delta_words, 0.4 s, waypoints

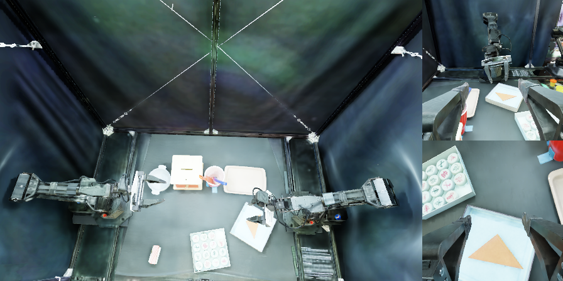R 189 1096 179, -75 66 -3, 17 23 96, 61. L -170 907 223, 99 -11 -2, -2 -3 -100, 61. Camera 1229, 1 90 44, 100 -2 0

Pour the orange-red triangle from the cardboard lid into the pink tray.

R right 29 down 45 away 5 tipnear 1 cw 6 tipright 16
